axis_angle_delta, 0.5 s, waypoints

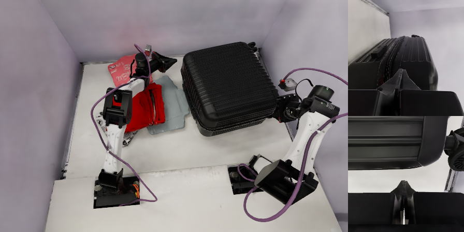R 202 -401 192, 61 9 -78, 15 -99 0, 0. L 587 -7 155, 58 -81 -5, -5 -9 99, 0. Camera -121 41 884, 46 -2 -89, -9 -100 -2

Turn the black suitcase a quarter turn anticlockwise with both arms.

right position: 0.5 0.6 -1.0; rotation: 0.66 -0.65 -0.38 1.2
left position: 2.9 -5.9 -2.4; rotation: -0.14 0.78 -0.61 8.5
